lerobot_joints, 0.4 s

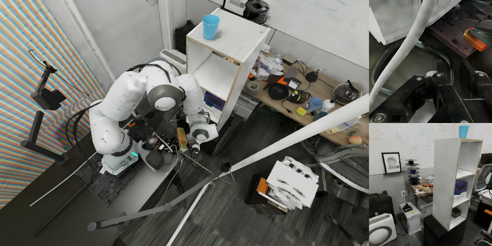R joints -29 41 -11 -128 5 106 -7, 166 -157 -189, -70 55 -46, 62 78 0, 29. Camera -24 -474 849, 35 30 -89, 65 -76 0
{"j1.pos": -28.8, "j2.pos": 40.9, "j3.pos": -10.8, "j4.pos": -127.6, "j5.pos": 4.6, "j6.pos": 106.5, "j7.pos": -7.2, "grip.pos": 33}

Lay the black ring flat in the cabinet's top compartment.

{"j1.pos": -29.5, "j2.pos": 40.1, "j3.pos": -10.1, "j4.pos": -128.6, "j5.pos": 4.6, "j6.pos": 107.4, "j7.pos": -7.1, "grip.pos": 32}
